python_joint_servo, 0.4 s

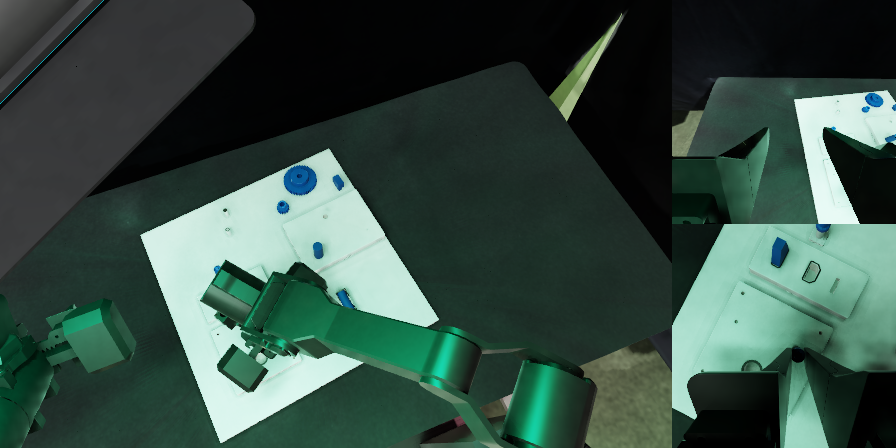R joints 43 114 78 -34 3 8, 334 45 37, 29 20 -94, 57 -83 0, 9. L joints -1 71 74 -45 -1 -1, 353 243 282, 75 -1 -66, 0 -100 1, 50. Camera 131 -8 757, 41 -14 -90, -36 -93 -2
right.servo_j([0.742, 1.993, 1.368, -0.592, 0.049, 0.132])
right.gripper.move(0.009)
left.servo_j([-0.020, 1.234, 1.294, -0.781, -0.009, -0.021])
left.gripper.move(0.050)

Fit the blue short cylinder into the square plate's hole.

right.servo_j([0.746, 1.992, 1.368, -0.598, 0.057, 0.133])
right.gripper.move(0.022)
